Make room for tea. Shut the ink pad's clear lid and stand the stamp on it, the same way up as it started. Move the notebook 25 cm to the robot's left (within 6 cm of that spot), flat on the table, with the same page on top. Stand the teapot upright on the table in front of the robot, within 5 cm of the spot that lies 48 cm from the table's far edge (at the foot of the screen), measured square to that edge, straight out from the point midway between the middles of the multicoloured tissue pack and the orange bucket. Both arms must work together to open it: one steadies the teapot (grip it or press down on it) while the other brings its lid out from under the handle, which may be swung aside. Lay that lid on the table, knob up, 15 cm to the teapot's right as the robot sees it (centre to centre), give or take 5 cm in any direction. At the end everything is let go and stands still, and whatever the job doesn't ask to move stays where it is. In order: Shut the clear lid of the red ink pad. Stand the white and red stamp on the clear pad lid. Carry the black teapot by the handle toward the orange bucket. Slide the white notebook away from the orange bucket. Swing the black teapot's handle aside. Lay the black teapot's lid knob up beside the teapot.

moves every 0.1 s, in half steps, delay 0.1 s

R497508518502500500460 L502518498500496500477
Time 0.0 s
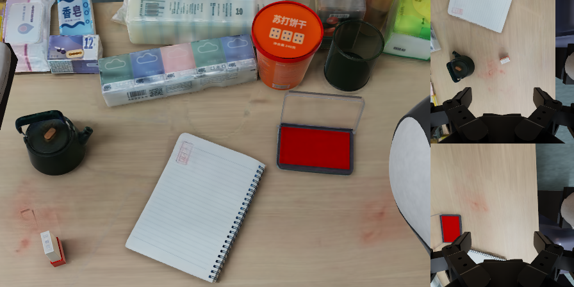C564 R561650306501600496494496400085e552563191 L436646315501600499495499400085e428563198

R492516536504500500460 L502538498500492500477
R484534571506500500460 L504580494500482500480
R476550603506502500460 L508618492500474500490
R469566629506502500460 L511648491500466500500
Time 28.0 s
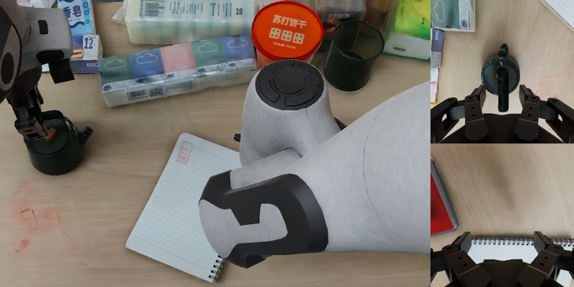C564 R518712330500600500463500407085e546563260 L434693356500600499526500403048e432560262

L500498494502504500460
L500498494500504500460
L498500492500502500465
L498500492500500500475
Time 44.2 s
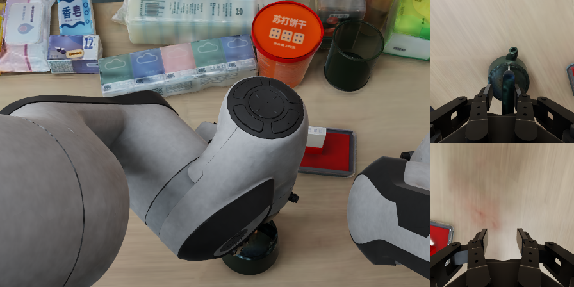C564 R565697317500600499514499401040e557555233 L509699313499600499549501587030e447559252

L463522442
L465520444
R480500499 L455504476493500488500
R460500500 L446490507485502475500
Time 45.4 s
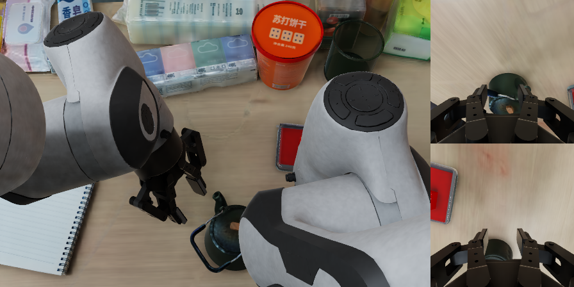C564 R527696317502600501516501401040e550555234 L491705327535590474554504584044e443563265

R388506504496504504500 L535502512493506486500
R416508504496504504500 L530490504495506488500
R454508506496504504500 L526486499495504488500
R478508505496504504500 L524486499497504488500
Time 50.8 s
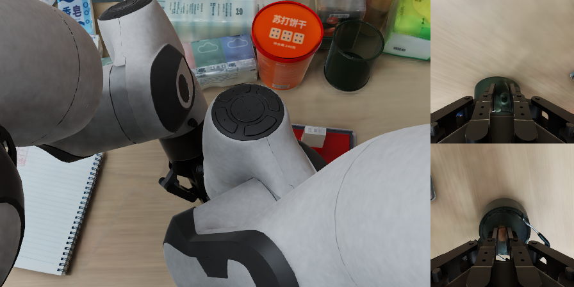C564 R508707319500600500481500402010e544560251 L501713331532586461577499564019e448572280

R535464516 L496504498
R561456519 L494504498
R585448521 L494504496
R623452515 L492506492
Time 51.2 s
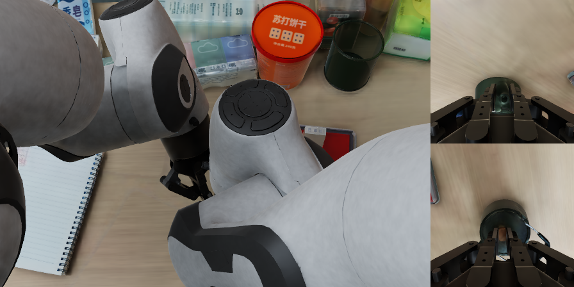C564 R511706321501600500482500402010e545559250 L501713332532587463577499564019e449572280

R648460504 L493504490
R653480482 L493504490
R648498464 L493504490
R616530462 L493504490
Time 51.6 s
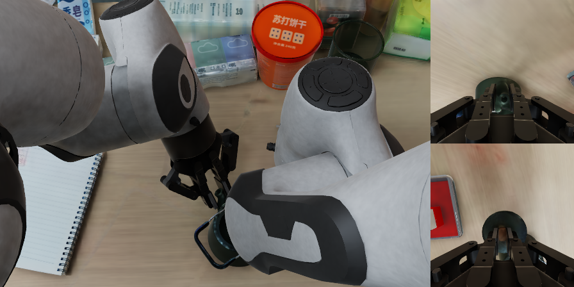C564 R535704324502600499481499402010e550558248 L501713332532587463577499564019e449572280

R584556466 L493504490
R543560476 L493504490
R517560483 L493504490
R504540492 L493504490
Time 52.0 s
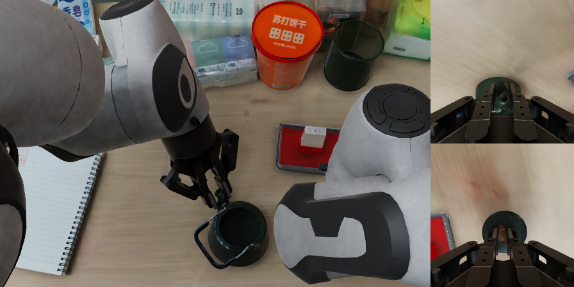C564 R545712320501600499480499402010e552559251 L501713332532587463577499564019e449572280

R502520498 L493504490
R504504500 L493504490
R504494504 L493504490
R504492504 L493504490
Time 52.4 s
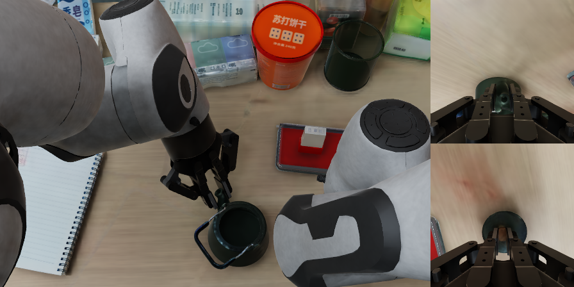C564 R545715320501600499481499402010e552561255 L501713332532587463577499564019e449572280

R504492504 L493504490
R504492502 L493504490
R502492500 L493504490
R500492500 L493504490
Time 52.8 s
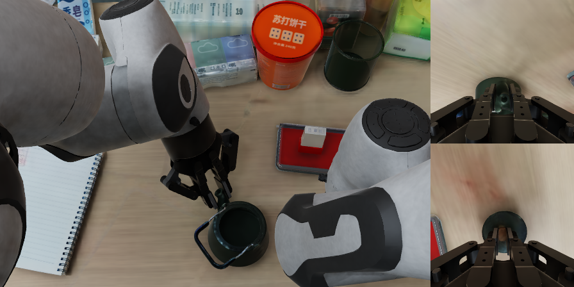C564 R545715320501600499482499402010e552561255 L501713332532587463577499564019e449572280

R498494498 L493504490
R498496496 L493504490
R498498494 L493504490
R498500494 L493504490
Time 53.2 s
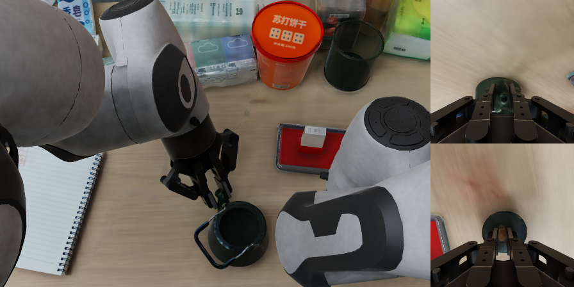C564 R545714321500600500482500402010e552560255 L501713332532587463577499564019e449572280

R498500494 L493504490
R498500492 L493504490
R498500492 L493504490
R498500494 L493504490
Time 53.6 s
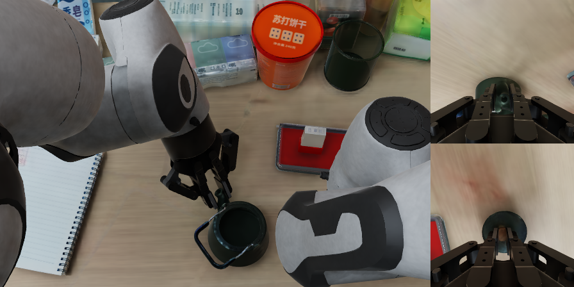C564 R545714320500600500482500402010e552560255 L501713332532587463577499564019e449572280

R498498496 L493504490
L493504490
L493504490
L493504490
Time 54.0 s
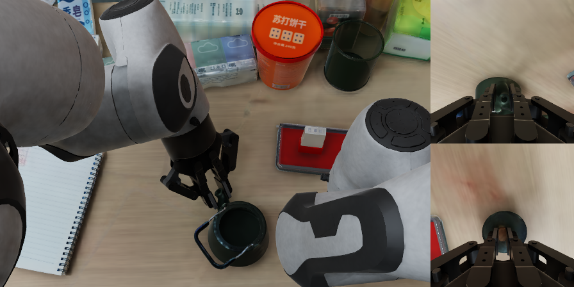C564 R545714320500600500482500402010e552560254 L501713332532587463577499564019e449572280

L493504490
L493504490
L493504490
L493504490
L493504490
R500510500 L493504490
R500518500 L493504490
R500526500 L493504490
R500534502 L493504490
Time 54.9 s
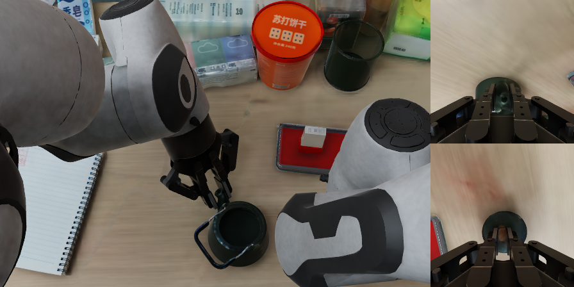C564 R545715319500600499482499402010e552560255 L501713332532587463577499564019e449572280

R500540506 L493504490
R499542510 L493504490
R501536510 L493504490
R501530512 L493504490
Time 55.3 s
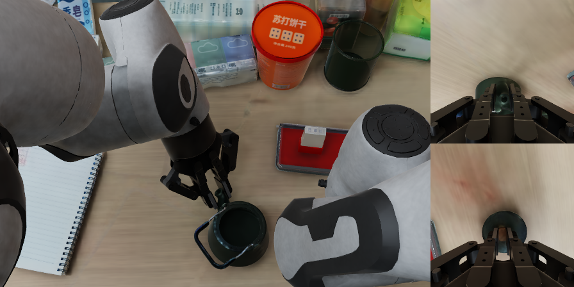C564 R545718318500600498482498402010e552561257 L501713332532587463577499564019e449572280

R501522516 L493504490496500502532
R501518516 L493504490496500502532
R501516518 L493504490496500502531
R503516518 L496500492498500500522
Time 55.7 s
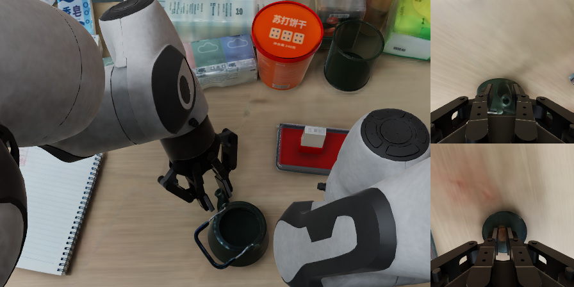C564 R545718318500600498482498402010e552562258 L500714331531587462577500564037e449573280

R503516514 L502494494498500498513
R503512512 L504490498
R502508508 L504490498
R500506504 L504490498
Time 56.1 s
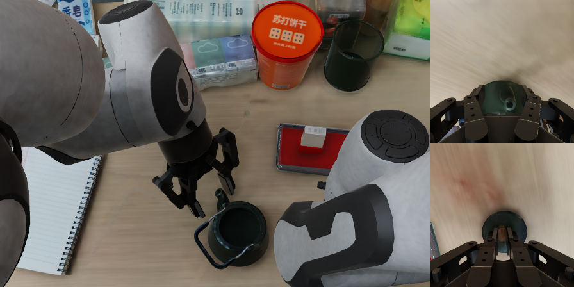C564 R545720320500600500482500402010e552563260 L499715331531587462577501564050e449573280

R500506500 L504490498
R500506498 L504490498
R500504498 L504490498
R500504498 L504492496
